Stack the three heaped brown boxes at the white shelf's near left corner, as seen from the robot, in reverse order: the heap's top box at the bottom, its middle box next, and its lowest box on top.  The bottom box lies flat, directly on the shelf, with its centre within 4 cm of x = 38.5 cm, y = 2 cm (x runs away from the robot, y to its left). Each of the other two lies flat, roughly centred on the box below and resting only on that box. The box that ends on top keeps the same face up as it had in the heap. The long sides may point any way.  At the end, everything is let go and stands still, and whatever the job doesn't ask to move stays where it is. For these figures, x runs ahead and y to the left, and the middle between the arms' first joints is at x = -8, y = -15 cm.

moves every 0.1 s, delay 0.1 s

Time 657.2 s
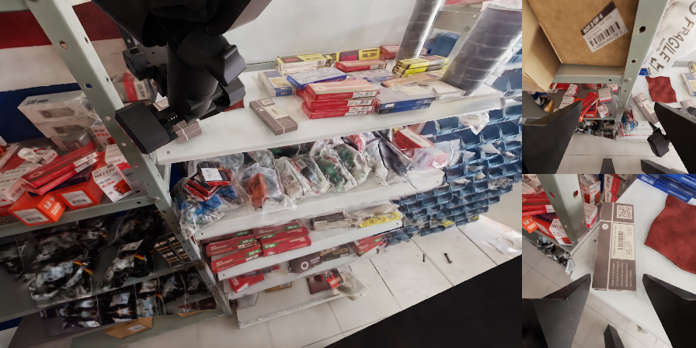C546 R465554332460577549568490572061 L425488310481564575597499525086

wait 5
R503491496
R506482491
R522479493499503500500
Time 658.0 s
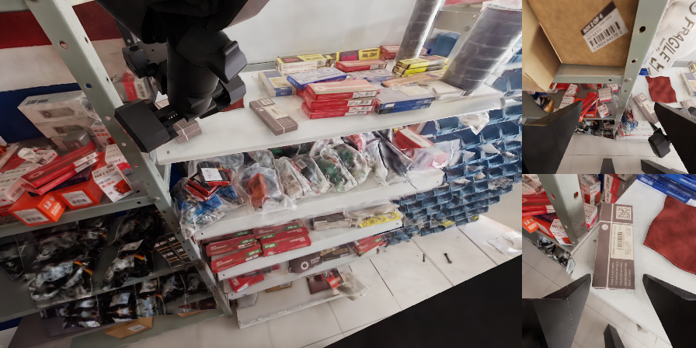C546 R467549330460577549568490572061 L425488310481564575597499525086

R536482498498507501500
R549492507497511502500
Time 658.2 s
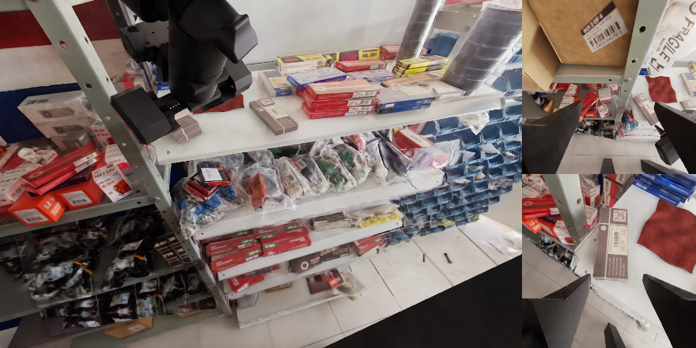C546 R475546330462578550573492568061 L425488310481564575597499525086

R554499512497513502500
R557503515496513502500
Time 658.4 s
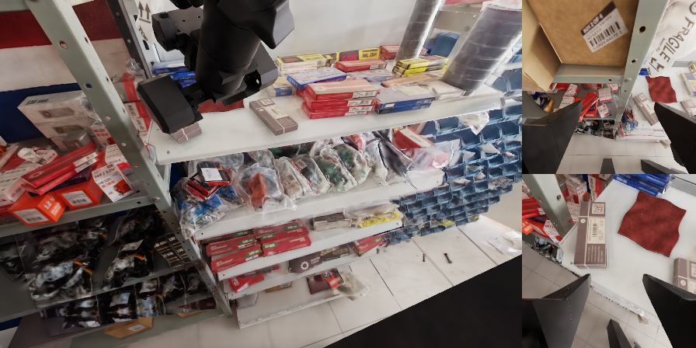C546 R483546332465578551577494563061 L425488310481564575597499525086

R557503515496513502500
R551502513497512502500
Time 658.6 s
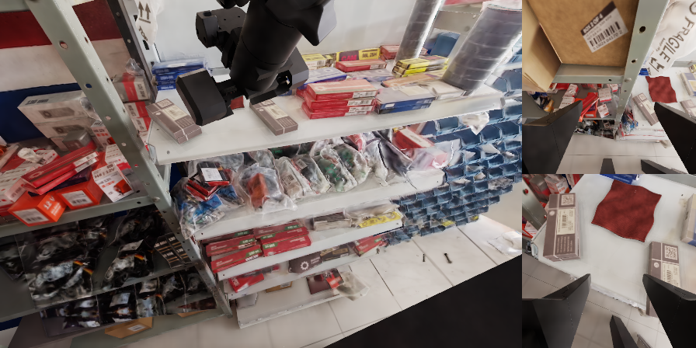C546 R494546336469579552583496556061 L425488310481564575597499525086

R546502512497511502500
R533501508498508502500
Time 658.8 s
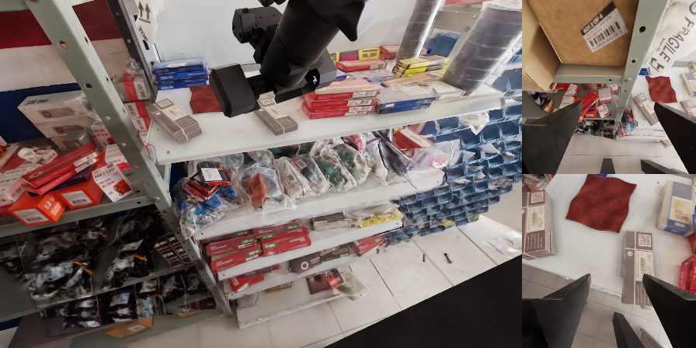C546 R506547339473580553588498548061 L425488310481564575597499525086

R523500506499505501500
R510500502
